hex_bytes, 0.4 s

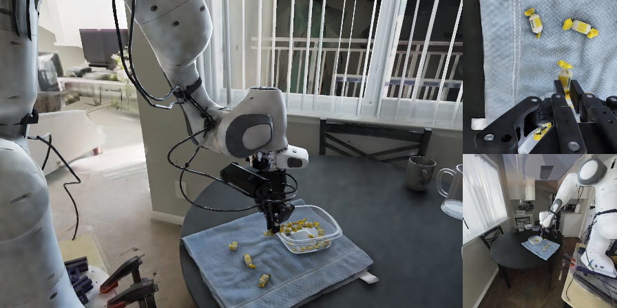R 104 486 628, 11 99 -7, -56 12 82, 11. Camera 602, 0 42 91, 100 0 0

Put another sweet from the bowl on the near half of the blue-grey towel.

A307D385476F7E674AFF8
